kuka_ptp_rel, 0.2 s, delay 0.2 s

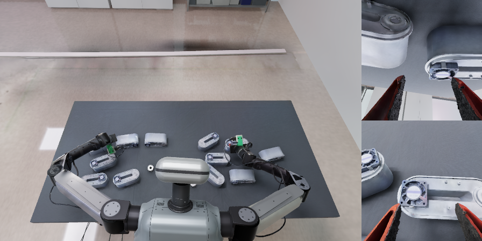R joints 14 118 -66 -74 -47 75, 525 -341 101, 75 12 -65, 17 -99 1, 57. L joints -24 117 -78 44 65 100, 507 486 104, 45 23 -86, -46 89 -1, 57. Camera -129 7 1303, 57 1 -82, 5 -100 2

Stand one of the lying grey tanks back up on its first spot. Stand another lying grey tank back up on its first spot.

R: PTP_REL {A1 -0.11, A2 -1.49, A3 -0.08, A4 0.49, A5 1.49, A6 -0.70}
R: GRIP(58.1)
L: PTP_REL {A1 -0.06, A2 0.02, A3 1.07, A4 0.38, A5 0.19, A6 -0.08}
L: GRIP(58.4)
